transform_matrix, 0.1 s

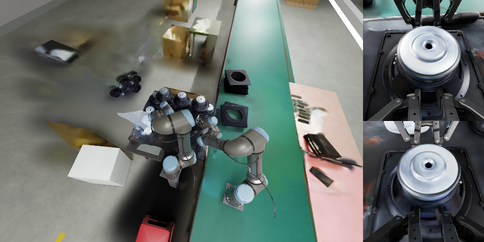R 436 237 60, 0 56 -83, 100 -4 -3, 32. L 441 363 59, -3 -59 -81, -100 3 2, 32. Camera -263 91 1304, 51 19 -84, 37 -93 1
right matrix: 0.048 0.999 -0.001 0.436 0.829 -0.039 0.558 0.237 0.557 -0.028 -0.830 0.060; gripper: 0.032
left matrix: -0.014 -0.999 -0.034 0.441 -0.809 0.032 -0.586 0.363 0.587 0.019 -0.809 0.059; gripper: 0.032

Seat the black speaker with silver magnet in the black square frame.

right matrix: 0.041 0.999 -0.007 0.436 0.829 -0.030 0.558 0.236 0.557 -0.028 -0.830 0.060
left matrix: -0.010 -0.999 -0.041 0.440 -0.807 0.032 -0.589 0.360 0.590 0.027 -0.807 0.058
